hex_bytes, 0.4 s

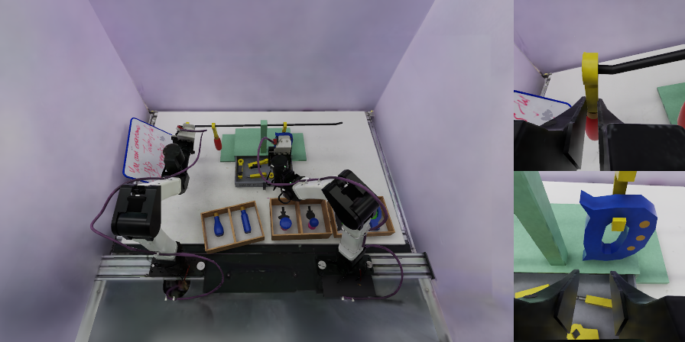R 81 836 595, -1 21 98, 100 -1 1, 34. L -291 760 636, 1 -1 100, 96 28 -1, 12. Camera 950, -1 86 52, 100 1 0

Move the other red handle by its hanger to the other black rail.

8008008008008008009BA7FF9158097FA7F3745EFE
